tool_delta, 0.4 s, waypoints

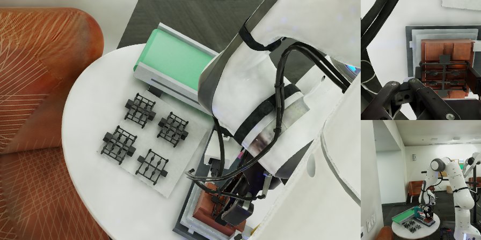R 361 633 436, 0 100 0, 33 0 95, 62. Camera 702, 30 69 66, 92 -40 0

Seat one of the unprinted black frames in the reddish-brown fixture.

R500506501500500500459
